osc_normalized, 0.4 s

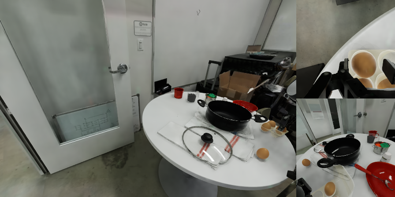R 307 -242 47, -3 2 -100, 24 97 1, 55. Camera 338 711 516, 72 -52 -46, -58 -81 1

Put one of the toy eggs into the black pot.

[0.001, 0.000, 0.005, 0.002, 0.000, 0.001, -0.33]
